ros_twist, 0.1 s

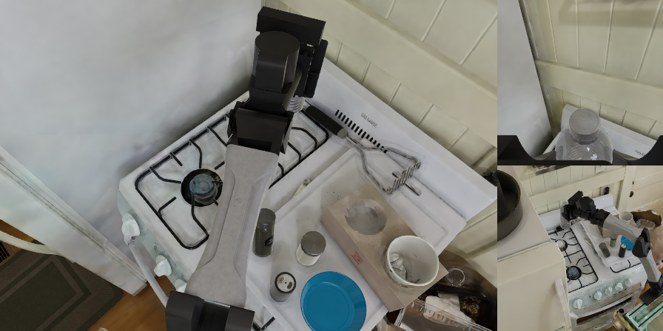R 588 217 307, 94 26 -23, 27 -96 0, 51. Camera 148 9 815, 38 27 -88, 58 -82 1

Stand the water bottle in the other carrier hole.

twist: {linear: {x: -0.009, y: -0.003, z: -0.009}, angular: {x: 0.00, y: 0.00, z: 0.00}}
gripper: {position: 0.011}
